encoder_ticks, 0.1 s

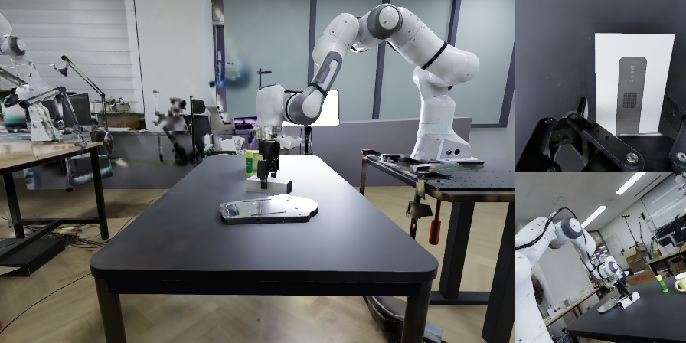R joints 6 51 8 -94 -11 145 42, 653 152 21, -1 0 -100, 38 92 -1, 84. Camera 670 1098 289, 3 -97 -22, -100 -3 -1
2115,2631,2138,975,1923,3693,2530,84

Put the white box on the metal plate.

2114,2627,2139,971,1923,3693,2528,81
